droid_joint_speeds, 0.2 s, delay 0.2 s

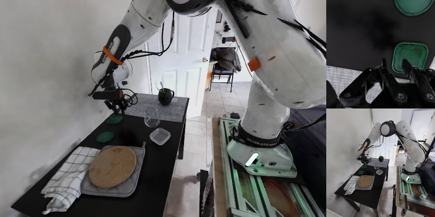R joints -3 38 -5 -100 4 137 68, 660 -85 63, -1 0 -100, 98 21 -1, 35. Camera 208 414 479, 28 -80 -54, -95 -30 -4

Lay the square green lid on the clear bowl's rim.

[0.02, -0.02, -0.02, -0.02, -0.02, 0.00, 0.01, 0.57]
